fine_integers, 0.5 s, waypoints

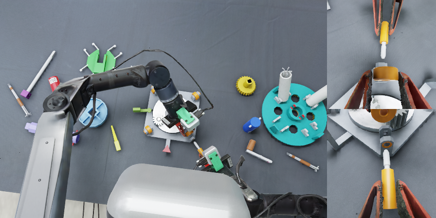R 281 -100 41, 61 47 -63, 61 -80 -1, 13. L 354 -35 78, -52 -47 -71, -68 73 1, 27. Camera 159 23 1027, 26 3 -96, 10 -99 0
28059,-10037,4089,-24767,-8302,-11683,1347,35401,-3495,7775,8819,-22243,3441,2699

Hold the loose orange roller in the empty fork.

28056,-10023,4091,-24786,-8302,-11680,0,35488,-3761,7487,8676,-22257,3484,1382
